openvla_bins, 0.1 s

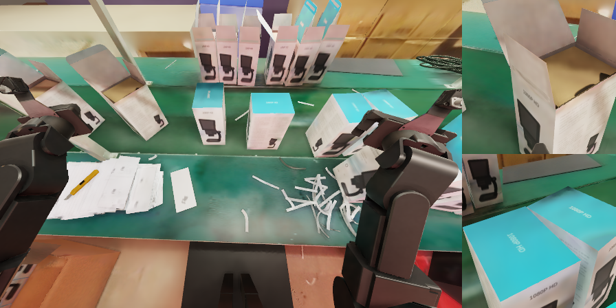R 393 -80 357, 47 -60 64, 88 41 -26, 99. L -419 -124 392, -27 -68 68, 96 -25 13, 0. Base. Camera 600, -1 -50 -86

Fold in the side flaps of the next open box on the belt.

128 128 128 128 128 128 254 122 120 135 122 131 129 0 128 128 128
